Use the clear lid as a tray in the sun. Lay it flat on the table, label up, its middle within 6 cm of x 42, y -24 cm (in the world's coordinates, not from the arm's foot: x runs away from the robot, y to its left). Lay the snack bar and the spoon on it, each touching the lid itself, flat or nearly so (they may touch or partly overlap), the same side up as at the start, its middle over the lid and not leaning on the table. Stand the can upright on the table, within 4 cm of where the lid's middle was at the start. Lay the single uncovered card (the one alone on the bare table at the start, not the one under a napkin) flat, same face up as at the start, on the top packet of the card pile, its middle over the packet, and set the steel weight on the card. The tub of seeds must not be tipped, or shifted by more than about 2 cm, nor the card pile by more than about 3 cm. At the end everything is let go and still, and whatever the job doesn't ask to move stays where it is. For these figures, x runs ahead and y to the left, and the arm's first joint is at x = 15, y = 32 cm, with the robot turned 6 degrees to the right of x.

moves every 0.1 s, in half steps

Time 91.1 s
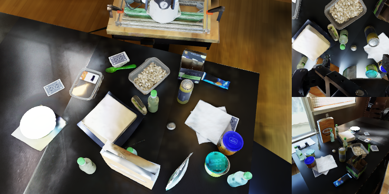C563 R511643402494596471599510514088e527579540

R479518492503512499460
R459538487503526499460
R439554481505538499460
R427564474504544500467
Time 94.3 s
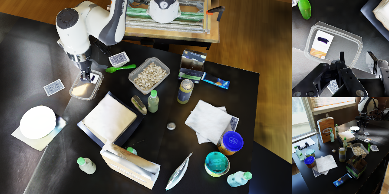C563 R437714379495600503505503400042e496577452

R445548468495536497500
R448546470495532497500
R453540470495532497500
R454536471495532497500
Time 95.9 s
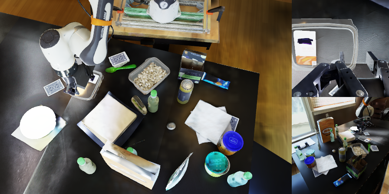C563 R423730373500600502473502404042e485591440

R492498490497506501500
R493498492497506501500
R493498492497506501500
R494498494
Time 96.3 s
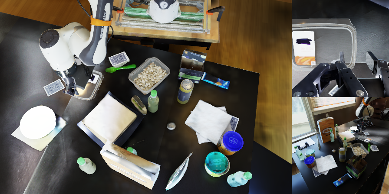C563 R423730372500600502472501404042e485591440

R496500495
hold
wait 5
R497520498
R491542495500498500500
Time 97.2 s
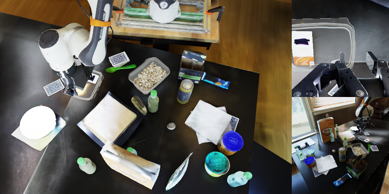C563 R422731372499600501470500405042e484593439

R488560493
R483572493500496500500
R483576493
R484576491499494497500
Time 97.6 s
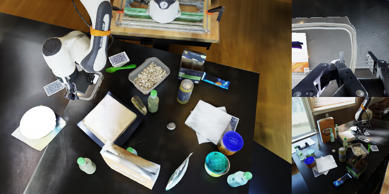C563 R421741371499600501470501405042e482599436

R488562493499494497500
R491550492498494499500
R493528492498492499500
R497512494497492498500
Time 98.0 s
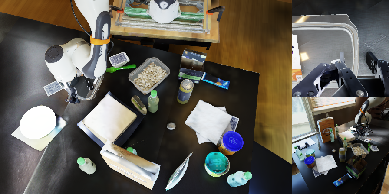C563 R419749371499600502469501405042e480604433

R499502495497492498500
R500498496497494498500
R502500497498494496500
R501500498498494496500
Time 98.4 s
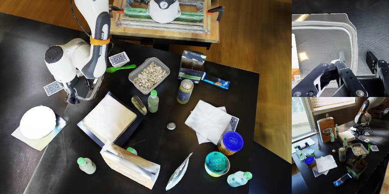C563 R419749371498600502470501405042e479605433

R501500498499494497460
R503500499499496497460
R503500499501498498461
R504500500501500498470
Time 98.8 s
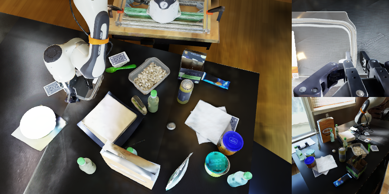C563 R419748370499600500472500404016e479605433

R506502501501500498479
R506502501501500498488
R505502503501500498494
R505502503501500498495
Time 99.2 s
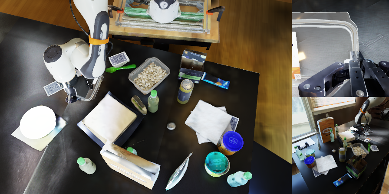C563 R419748370499600500473500404006e479604433

R505488503501500498495
R505474503
R503438502
R502402504
R501408503
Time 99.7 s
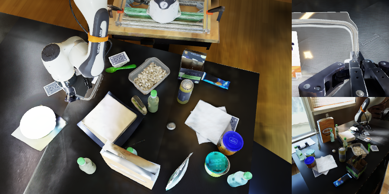C563 R419743369500600500473501404005e479602434

R502426508
R505456515
R507478520
R507488520
